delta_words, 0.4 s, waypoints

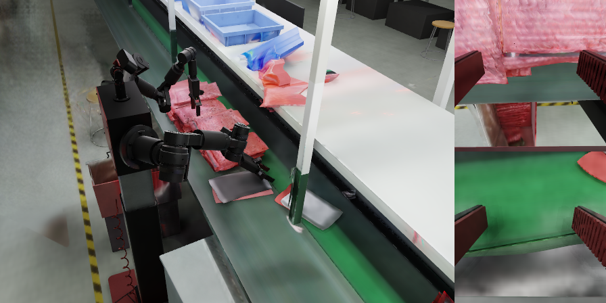R 229 1291 1663, 76 63 15, 19 0 -98, 83. L -182 1127 2048, 2 100 -2, 36 -3 -93, 86. Camera 1303, 0 56 83, 100 0 0

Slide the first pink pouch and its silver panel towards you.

R down 5 tipaway 0 open 2 L tipaway 0
